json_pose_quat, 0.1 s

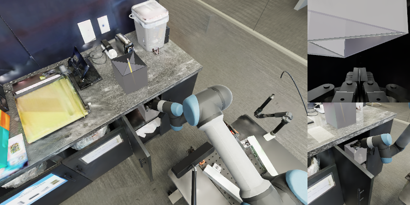R 808 183 -181, 82 37 -44, -42 91 -2, 1. Camera 201 475 812, 47 -29 -83, -53 -85 -1
{"arm": {"position": [0.808, 0.183, -0.181], "rotation": [0.517, -0.189, 0.828, 0.107], "gripper": 0.001}}

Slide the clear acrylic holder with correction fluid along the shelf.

{"arm": {"position": [0.809, 0.182, -0.184], "rotation": [0.519, -0.188, 0.827, 0.108], "gripper": 0.000}}
